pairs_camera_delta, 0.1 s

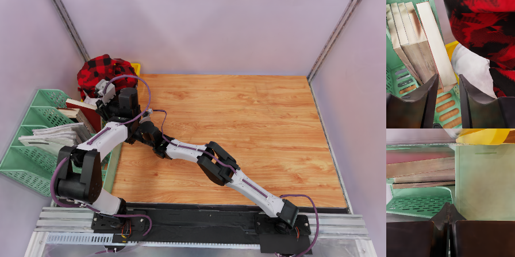R -334 11 989, -88 -36 32, 7 55 83, 0. L -367 -81 917, -89 -31 34, 46 -73 51, 23. Camera 939, -1 -53 -85

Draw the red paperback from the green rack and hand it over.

R: position x=+1 y=+7 z=+10 rotation rx=-0.9 ry=+1.4 rz=-0.9 | L: position x=+14 y=-17 z=-4 rotation rx=+4.0 ry=+1.7 rz=+0.7 grip=-23
